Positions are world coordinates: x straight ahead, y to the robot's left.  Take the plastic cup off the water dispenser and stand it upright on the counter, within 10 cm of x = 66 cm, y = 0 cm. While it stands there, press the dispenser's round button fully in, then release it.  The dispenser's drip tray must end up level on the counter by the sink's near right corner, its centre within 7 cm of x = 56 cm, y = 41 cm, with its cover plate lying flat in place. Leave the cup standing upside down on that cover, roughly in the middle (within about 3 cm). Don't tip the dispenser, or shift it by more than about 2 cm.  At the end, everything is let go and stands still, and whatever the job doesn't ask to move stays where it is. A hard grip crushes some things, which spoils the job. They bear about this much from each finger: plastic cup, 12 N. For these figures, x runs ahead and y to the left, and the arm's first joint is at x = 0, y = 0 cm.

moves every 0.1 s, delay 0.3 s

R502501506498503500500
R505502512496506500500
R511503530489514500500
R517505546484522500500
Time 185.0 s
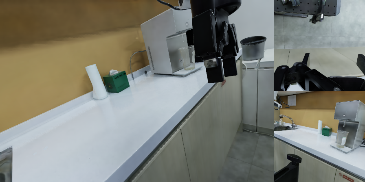C517 R533526309492597475430477432083e638423271

R523506559478528501500
R526507566474531501500
R526506569472532502500
R524505571472533503500
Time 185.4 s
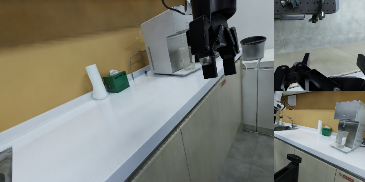C517 R538528319486594467420470449083e635421274

R522505573472533504500
R521505574473533504500
R521506576474532505500
R522507577474532506500
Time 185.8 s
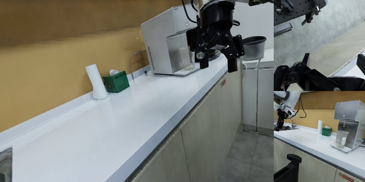C517 R547530339468582453410458489083e627418283

R523508579475533507500
R524508580475533508500
R525509581476533509500
R526509581477533510500
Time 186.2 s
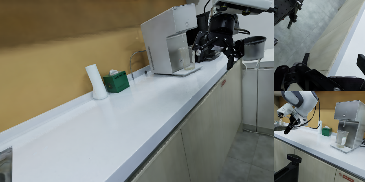C517 R555532360445567450417455532083e617417299

R526510581478533510500
R527510581479533510500
R527510582479534511500
R528508582479534512500
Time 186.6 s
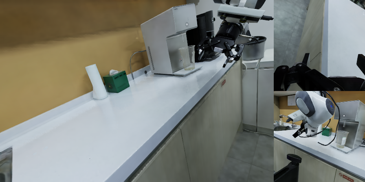C517 R563534382422549462440458568083e609421318

R529508582480535513500
R530507581481535514500
R530507581482535515500
R530506581483535516500
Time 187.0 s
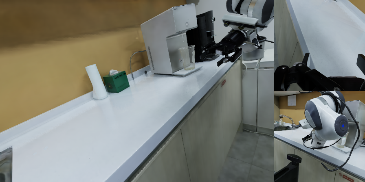C517 R571537405407534487475468591083e606429334

R528505578485534516500
R527505575487533516500
R525504567489529514500
R523505561490527512500
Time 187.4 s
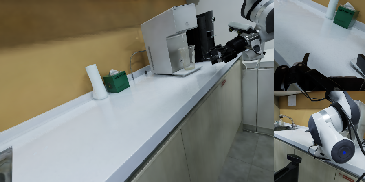C517 R581540428404520520516481597083e608436344

R520505551492522510500
R517503544493519508500
R513502533494513506500
R510501526495510504500
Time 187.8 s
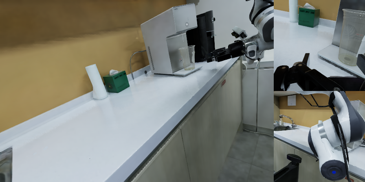C517 R587542445411510545545493589083e608441349

R508500518496506503500
R506500513497504502500
R505500509498503501500
R505500508498502501500
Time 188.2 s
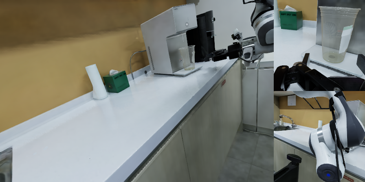C517 R590542452416508554554498584083e608443351

R504500508498502501500
R504500508
R503500507
R502500505
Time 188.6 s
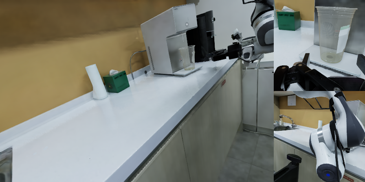C517 R590542453417508555555499584083e609443351

R501500502
hold
hold
hold
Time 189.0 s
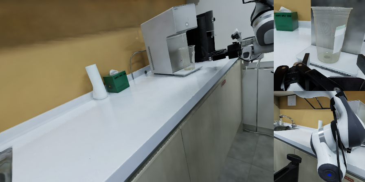C517 R591542454417508556556500583083e609443351

R496500503
R492500506499500498500
R482501514498500496500
R472501521496500494500
R463502525497499494500
R461502524497499496500
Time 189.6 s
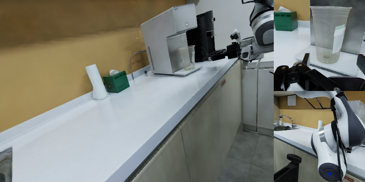C517 R590543456418509556557500582083e608443351

R465503520498499497500
R478505513
R484507511
R488506510
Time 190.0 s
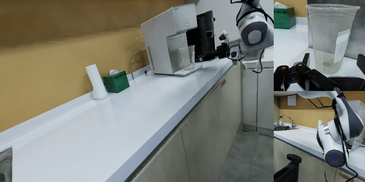C517 R579542463418514556556501583083e605444352

R488506509
R487505508
R487505507
R488504506
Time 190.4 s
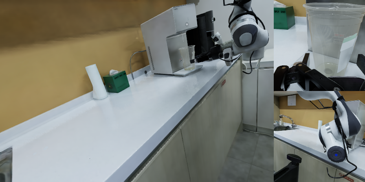C517 R575544467418515556556501583083e603445353

R489504506
R489503506
R490503505
R492503503
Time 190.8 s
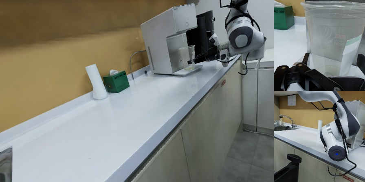C517 R572544469418515556556501583083e602447354

R495503502
R497503501
R498502500
R498502500
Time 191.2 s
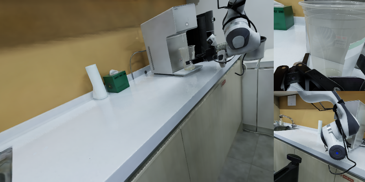C517 R571545470418515555556501583083e601447354

R498502500
R498501500
R498501500
hold
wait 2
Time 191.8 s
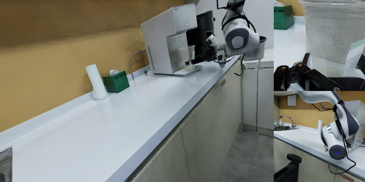C517 R570545470418516555556501583083e601448354

hold
hold
hold
hold
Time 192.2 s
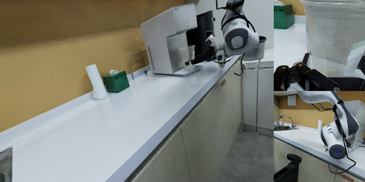C517 R570545470418516555556500583083e600448354

hold
R500500499500500500491
R500500499500500500491
R500500499500500500492
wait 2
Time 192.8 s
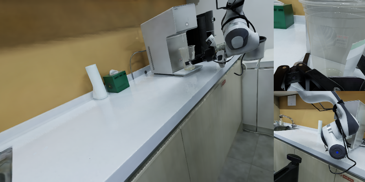C517 R570545470418516555556500583074e600448354

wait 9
R500498499
R500495499
R502489497
R504483495
R514481485
R523480474
R530480463
R533479457
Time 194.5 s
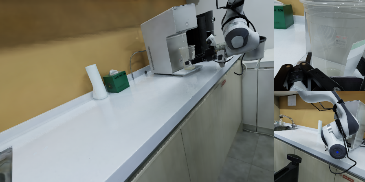C517 R571544470419516556557500582074e601447353

R530477458
R526477461502498502500
R517479469503498502500
R511481475504497501500
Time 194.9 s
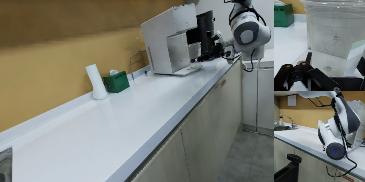C517 R580542462420519556558502582074e603442349

R504485482504497501500
R501487486504497501500
R499489489503497501500
R499489490503497501500
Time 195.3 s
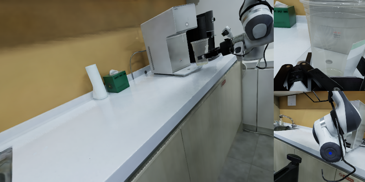C517 R585539457420518557558502581074e606438346

R500489491503497501500
R500489492503497501500
R501490493503498500500
R501493495
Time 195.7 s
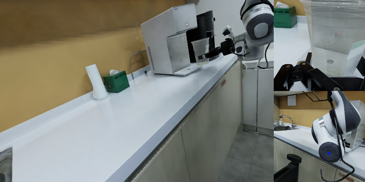C517 R585539456419518556557502582074e606437345

R500496497
R498499499
R498501500
R499502501
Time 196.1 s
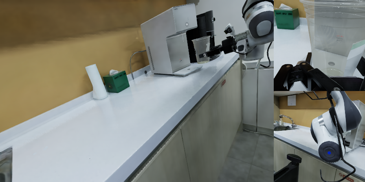C517 R585536454418516555556500583074e607436344

R500502501
R501502502
R501502502
R495502498
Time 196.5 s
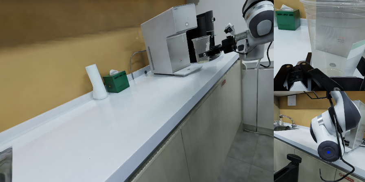C517 R585536453418516555556500583074e607436343

R489502495
R477502487
R467501480500499500500
R466499479
R464498478
R463498478499502499500
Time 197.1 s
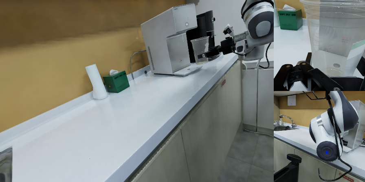C517 R580537450417515553554500584074e607435343

R461498476499502499500
R472498482
R472499482500502498500
R472499481
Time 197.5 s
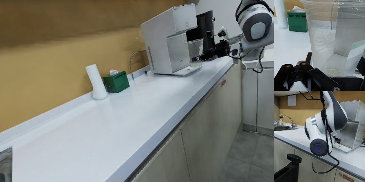C517 R568537444415514551551501586074e605433339

R467500478500502498500
R474500482
R472500481499501498500
R471500480
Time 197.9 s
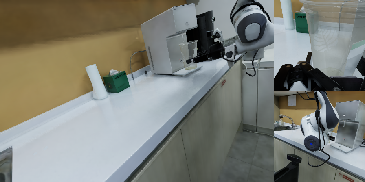C517 R558537438414514550550500586074e603430336

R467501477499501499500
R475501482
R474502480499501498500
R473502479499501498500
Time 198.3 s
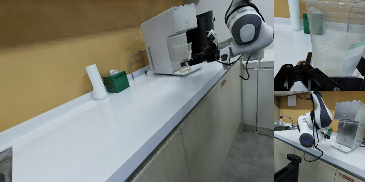C517 R549537431413514548548500588074e601429332

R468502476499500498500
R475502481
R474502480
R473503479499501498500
